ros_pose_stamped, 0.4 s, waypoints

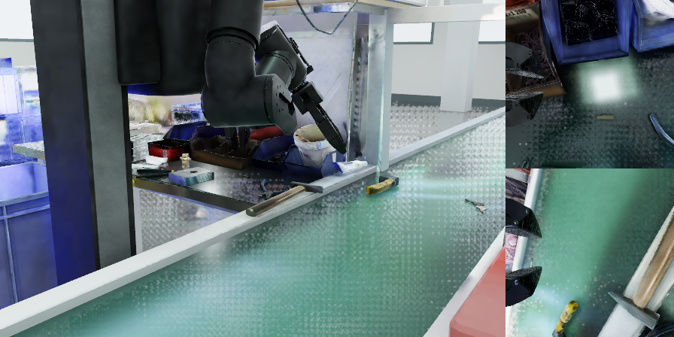R 270 -289 150, 32 -50 -81, 86 51 3, 38. L 440 153 73, 9 -5 -99, -97 20 -10, 19. Camera -711 -795 364, 77 60 -24, 61 -79 0
right_pose: {position: {x: 0.2700, y: -0.2892, z: 0.1504}, orientation: {x: 0.476, y: 0.823, z: -0.142, w: 0.276}}
right_gripper: {position: 0.0381}
left_pose: {position: {x: 0.4398, y: 0.1532, z: 0.0732}, orientation: {x: -0.629, y: 0.776, z: -0.046, w: 0.020}}
left_gripper: {position: 0.0188}

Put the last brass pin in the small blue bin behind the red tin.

right_pose: {position: {x: 0.2700, y: -0.2891, z: 0.1504}, orientation: {x: 0.476, y: 0.823, z: -0.141, w: 0.276}}
right_gripper: {position: 0.0390}
left_pose: {position: {x: 0.3721, y: 0.0687, z: 0.0625}, orientation: {x: -0.587, y: 0.810, z: 0.001, w: -0.001}}
left_gripper: {position: 0.0178}
